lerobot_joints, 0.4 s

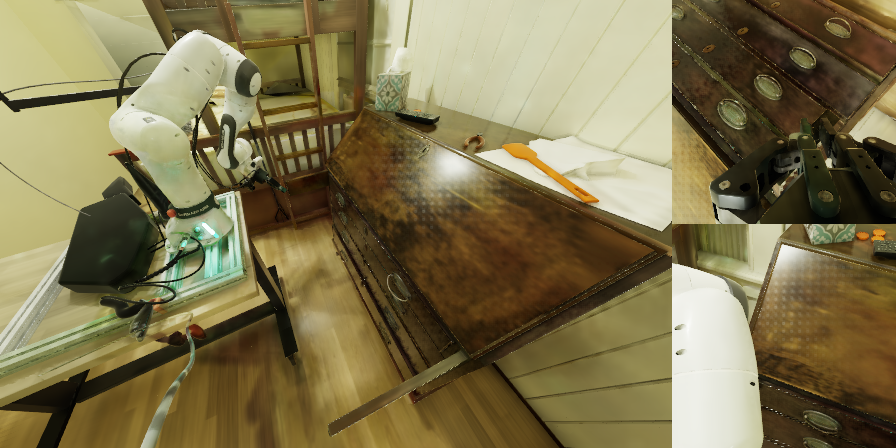R joints 30 58 35 -122 -88 93 121, 304 285 -73, 62 -57 -55, 3 71 -70, 15. Camera 231 -669 517, 25 67 -70, 90 -42 -8
{"j1.pos": 30.1, "j2.pos": 58.3, "j3.pos": 34.8, "j4.pos": -121.9, "j5.pos": -88.5, "j6.pos": 93.1, "j7.pos": 120.8, "grip.pos": 17}

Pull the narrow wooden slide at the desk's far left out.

{"j1.pos": 31.8, "j2.pos": 59.1, "j3.pos": 36.1, "j4.pos": -122.1, "j5.pos": -85.7, "j6.pos": 91.4, "j7.pos": 122.6, "grip.pos": 1}
